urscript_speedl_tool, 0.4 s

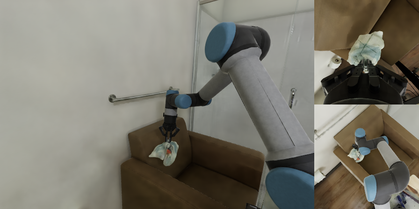R 74 426 859, -7 99 -15, 99 6 -9, 10. Camera 448, 0 23 97, 100 -2 0

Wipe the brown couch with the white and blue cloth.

speedl(in_tool([0.030, 0.014, -0.002, 0.12, 0.42, -0.54]), a=5)
rq_move(255)
